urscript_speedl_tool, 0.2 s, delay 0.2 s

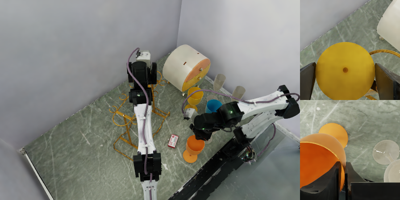R 222 991 470, -46 86 21, 46 4 89, 4. L -37 804 705, 1 32 95, 100 0 -1, 75. Camera 1153, 0 82 57, 100 0 0

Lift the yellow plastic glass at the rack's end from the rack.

speedl(in_tool([-0.009, 0.000, 0.004, -0.01, 0.00, 0.01]), a=5) # right
rq_move(121) # right
speedl(in_tool([0.045, -0.006, -0.008, 0.01, 0.07, 0.02]), a=5) # left
rq_move(80) # left
